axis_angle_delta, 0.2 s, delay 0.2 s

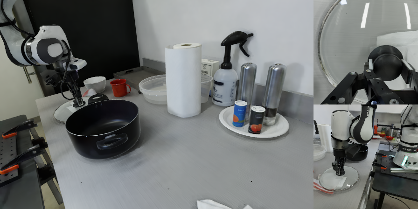R 408 214 53, 6 5 -100, -1 100 5, 46. Camera 262 -668 396, 50 74 -44, 80 -59 -9

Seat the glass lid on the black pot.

position: -0.4 0.7 3.3; rotation: -0.15 0.99 0.01 0.8; gripper: 0.5
